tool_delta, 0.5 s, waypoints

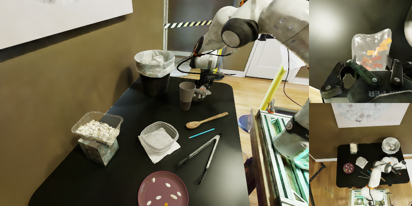R 350 621 975, -1 100 0, -95 -1 -31, 75. Camera 628, -2 60 80, 100 3 0

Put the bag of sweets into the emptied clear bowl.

R504498489501501500457
